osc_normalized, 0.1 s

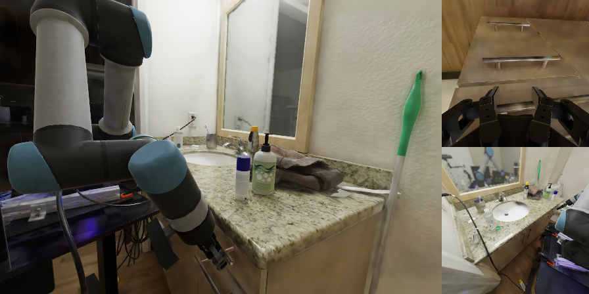R 608 109 -92, -1 52 -85, -94 28 18, 50. Camera 846 -189 217, -61 78 -15, 79 62 4

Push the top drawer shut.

[-0.023, -0.055, 0.055, 0.000, 0.000, 0.000, -0.17]
